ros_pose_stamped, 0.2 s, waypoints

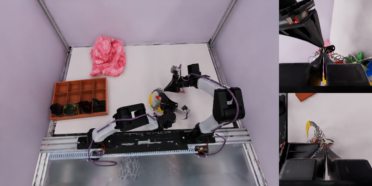R 285 -135 107, 12 93 -34, 93 -22 -28, 3. L 251 -123 92, 97 -23 -2, -3 -8 -100, 2. Camera -177 47 947, 47 -2 -89, -5 -100 0
right_pose: {position: {x: 0.2853, y: -0.1348, z: 0.1067}, orientation: {x: -0.689, y: -0.442, z: -0.367, w: 0.441}}
right_gripper: {position: 0.0029}
left_pose: {position: {x: 0.2512, y: -0.1229, z: 0.0915}, orientation: {x: -0.465, y: 0.539, z: -0.567, w: 0.414}}
left_gripper: {position: 0.0018}

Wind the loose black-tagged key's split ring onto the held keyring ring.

right_pose: {position: {x: 0.2846, y: -0.1371, z: 0.1054}, orientation: {x: -0.681, y: -0.440, z: -0.413, w: 0.415}}
right_gripper: {position: 0.0000}
left_pose: {position: {x: 0.2553, y: -0.1177, z: 0.0897}, orientation: {x: -0.473, y: 0.535, z: -0.557, w: 0.425}}
left_gripper: {position: 0.0000}
